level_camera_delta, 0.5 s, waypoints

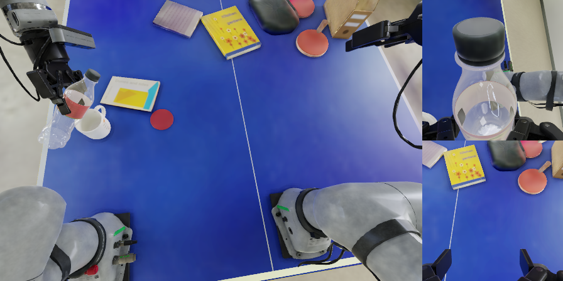R 366 312 336, -4 88 47, 99 -3 14, 90. L -323 468 235, 27 58 -77, -8 -78 -62, 62. Camera 706, 6 95 32, 100 -7 0

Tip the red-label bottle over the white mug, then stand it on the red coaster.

L581481533526513458460
